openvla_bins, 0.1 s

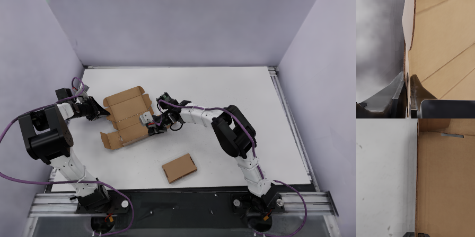R -132 69 913, -78 51 36, -42 -85 31, 2. L -352 -28 964, 46 -19 87, 75 -45 -49, 2. Camera 862, 0 -51 -86

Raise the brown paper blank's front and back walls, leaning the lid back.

127 126 129 116 133 125 0 130 129 123 137 125 131 0
